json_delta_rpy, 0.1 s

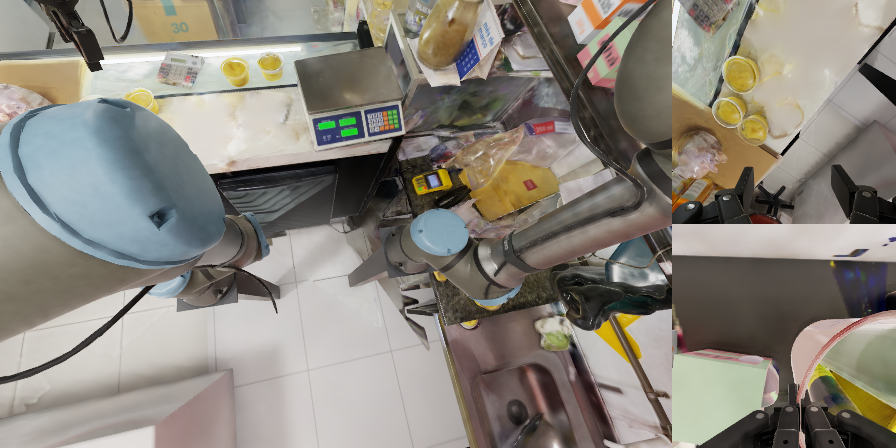R 250 -830 459, -9 -3 -100, -99 -5 9, 4. L 436 410 342, 2 36 -93, -80 -55 -23, 71. Camera -116 4 751, 29 -12 -95, -15 -99 8

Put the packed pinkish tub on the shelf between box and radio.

{"right": {"position": {"x": 0.0, "y": 0.0, "z": -1.9}, "grip": 0.00}}
